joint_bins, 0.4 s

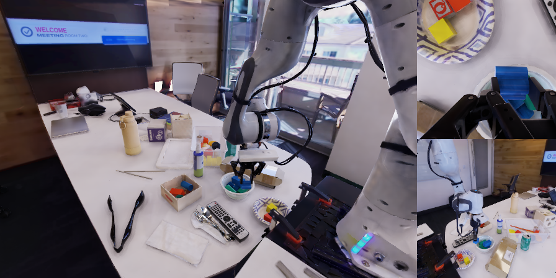R joints 13 30 -12 -144 34 167 6, 412 -35 123, -7 3 -100, 62 79 -2, 39. Camera 33 536 657, 65 -61 -46, -67 -74 2

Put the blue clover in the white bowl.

135 136 124 140 135 130 154 0
